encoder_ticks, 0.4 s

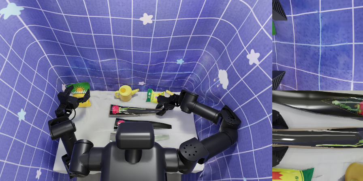R joints -74 -67 96 -111 -34 28 48, 405 -185 27, -2 44 -90, 100 1 -2, 41. L joints 2 14 35 -143 8 63 -44, 485 351 263, 93 -24 -26, -25 -97 -1, 108. Camera -101 -5 1235, 50 -1 -87, 0 -100 1
1202,1283,3138,781,1665,2372,2589,41,2071,2206,2448,423,2135,2766,1551,108

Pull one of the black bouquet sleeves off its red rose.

1052,1480,3089,718,1607,2734,2617,0,2071,2206,2448,423,2135,2766,1551,108
